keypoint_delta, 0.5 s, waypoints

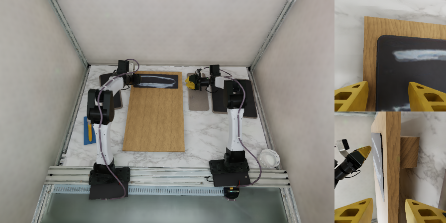R 137 929 738, -96 24 12, 24 97 -1, 33. L -194 916 752, 22 75 62, 97 -24 -5, 40. Camera 979, 1 87 49, 100 -1 0

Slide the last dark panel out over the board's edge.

R500500500501504500499496500 L519510495494508495493506491
